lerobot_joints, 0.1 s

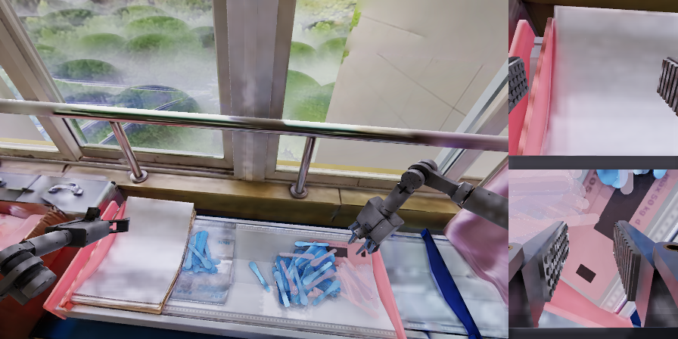R joints -63 58 57 -89 59 80 -76, 477 -339 81, 1 10 -100, 89 45 5, 31. L joints 94 90 -74 -112 12 60 -38, 481 439 161, 72 0 -69, 0 -100 -1, 81. Torso joints 205. Base. Camera 58 4 808, 72 1 -69, 4 -100 3
{"right_j1.pos": -62.5, "right_j2.pos": 57.6, "right_j3.pos": 57.1, "right_j4.pos": -89.2, "right_j5.pos": 59.1, "right_j6.pos": 80.4, "right_j7.pos": -76.4, "right_grip.pos": 39, "left_j1.pos": 93.9, "left_j2.pos": 90.4, "left_j3.pos": -74.2, "left_j4.pos": -111.6, "left_j5.pos": 11.8, "left_j6.pos": 60.0, "left_j7.pos": -37.9, "left_grip.pos": 100, "t1.pos": 204.9, "forward.pos": 0.0, "left.pos": 0.0, "turn_left.pos": 0.0}

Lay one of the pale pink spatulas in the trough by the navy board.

{"right_j1.pos": -61.6, "right_j2.pos": 58.7, "right_j3.pos": 56.6, "right_j4.pos": -88.6, "right_j5.pos": 58.6, "right_j6.pos": 80.5, "right_j7.pos": -77.4, "right_grip.pos": 40, "left_j1.pos": 93.9, "left_j2.pos": 90.4, "left_j3.pos": -74.2, "left_j4.pos": -111.6, "left_j5.pos": 11.8, "left_j6.pos": 60.0, "left_j7.pos": -37.9, "left_grip.pos": 100, "t1.pos": 204.9, "forward.pos": -0.1, "left.pos": 0.0, "turn_left.pos": 0.0}
